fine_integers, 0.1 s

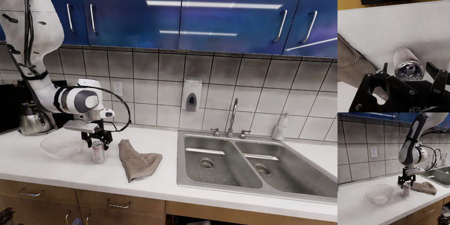R 529 40 74, 0 0 -100, 6 100 0, 87. Camera 34 -348 461, 95 7 -31, 9 -99 6
52907,3975,7375,-894,-31361,49,8740

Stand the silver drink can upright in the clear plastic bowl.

53134,3951,7021,-889,-31382,45,4718
